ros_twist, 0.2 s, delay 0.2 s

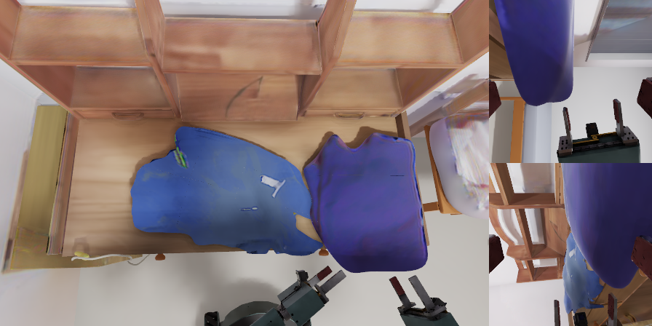R 409 -322 87, 95 27 -16, -16 -3 -99, 85. L 442 -168 48, 48 -88 0, 1 0 100, 86. Base. Camera 562 63 788, 24 -6 -97, -11 -99 3

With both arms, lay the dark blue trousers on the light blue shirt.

right_twist: {linear: {x: -0.003, y: -0.037, z: -0.109}, angular: {x: 0.08, y: -0.22, z: -0.03}}
right_gripper: {position: 0.086}
left_twist: {linear: {x: 0.000, y: -0.023, z: -0.036}, angular: {x: 0.00, y: 0.00, z: 0.00}}
left_gripper: {position: 0.086}
cmd_vel: {linear: {x: 0.000, y: 0.000}, angular: {z: 0.00}}
